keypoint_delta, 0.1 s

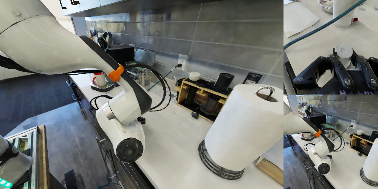R -52 441 436, -8 53 84, 100 -1 10, 35. Camera 487, 1 54 84, 100 -1 0

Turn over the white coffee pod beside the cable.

R495498498531498504462499497
